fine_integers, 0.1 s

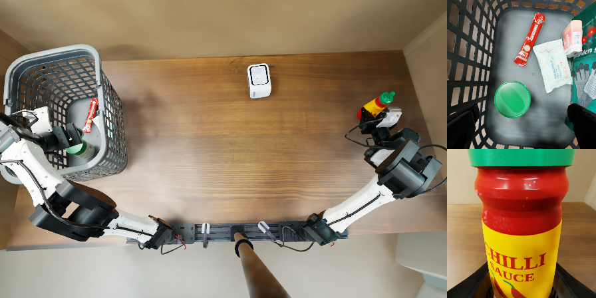R 447 -548 64, 98 2 -18, 2 -100 -2, 52. L 318 570 184, 48 13 -87, 28 -96 2, 97. Camera 43 34 905, 29 1 -96, -2 -100 -2
44737,-54785,6382,-23923,-85,-19965,5222,31846,56998,18417,-29512,-4353,-7833,9731

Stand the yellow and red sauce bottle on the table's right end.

44742,-57078,5979,-24372,848,-20172,1168,31005,57990,16852,-29339,-5093,-7262,9808
